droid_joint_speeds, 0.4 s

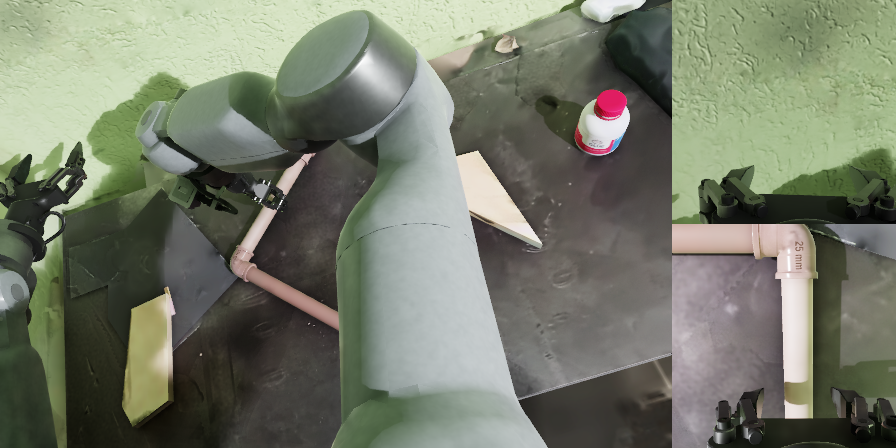R joints 15 79 -85 59 -3 -11 -62, 568 -48 32, 12 -12 -99, 70 71 0, 63. L joints 54 -79 -31 -98 -5 30 9, 653 224 254, 96 -13 -25, -14 -99 0, 89. Camera 71 -239 854, 44 9 -89, -25 -94 -22

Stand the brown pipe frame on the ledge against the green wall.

[-0.04, 0.02, 0.00, -0.06, -0.01, 0.02, 0.03, 0.30, 0.00, 0.00, 0.00, 0.00, 0.00, 0.00, 0.00, 0.00]
